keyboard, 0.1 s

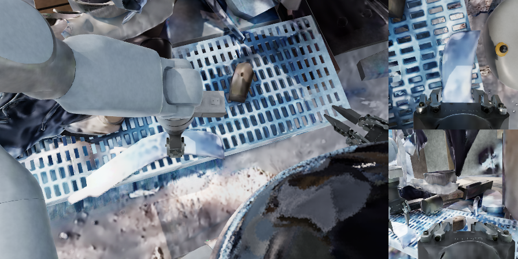R 281 848 331, -73 20 65, 68 11 73, 26. L -45 974 310, -5 100 1, 5 1 -100, 59. Camera 1657, 0 94 33, 100 0 0

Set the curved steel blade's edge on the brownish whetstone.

R> x1 L> w1 z19
